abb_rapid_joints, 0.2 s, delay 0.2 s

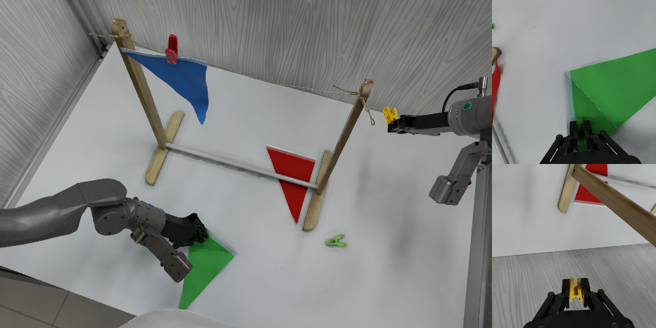R joints 100 39 -112 -70 -53 -52 1, 563 -147 256, 24 46 -86, -34 86 37, 15. L joints -46 75 93 -112 12 -8 -24, 281 177 40, 16 -57 -80, -76 45 -47, 9. Camera 134 23 897, 38 13 -92, 31 -95 0
T_ROB_R: MoveAbsJ [99.9,39.0,-111.7,-69.5,-53.2,-52.4,1.4], vmax, fine, tool0;
T_ROB_R: g_MoveTo 15.0;
T_ROB_L: MoveAbsJ [-45.7,75.2,93.0,-111.7,11.8,-8.4,-24.4], vmax, fine, tool0;
T_ROB_L: g_MoveTo 8.5;

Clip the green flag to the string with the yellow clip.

T_ROB_R: MoveAbsJ [101.6,39.6,-111.3,-68.8,-43.6,-54.3,7.3], vmax, fine, tool0;
T_ROB_R: g_MoveTo 11.0;
T_ROB_L: MoveAbsJ [-43.2,78.0,94.7,-116.9,19.3,-3.0,-17.5], vmax, fine, tool0;
T_ROB_L: g_MoveTo 0.0;
